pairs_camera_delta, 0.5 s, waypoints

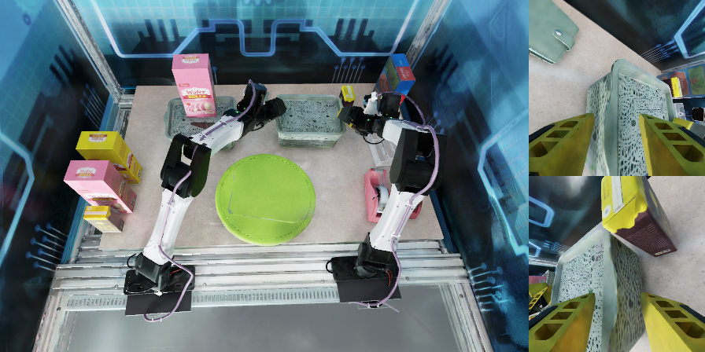R 288 -207 1078, -55 -29 79, 71 33 62, 50. L 42 -232 1066, 52 -28 80, 74 -32 -59, 51. Camera 931, 2 -48 -87

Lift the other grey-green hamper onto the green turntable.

R: position x=-9 y=+6 z=+10 rotation rx=-0.1 ry=+0.9 rz=+0.8 grip=-20 | L: position x=+10 y=+10 z=+27 rotation rx=-0.3 ry=-0.9 rz=-0.6 grip=-21
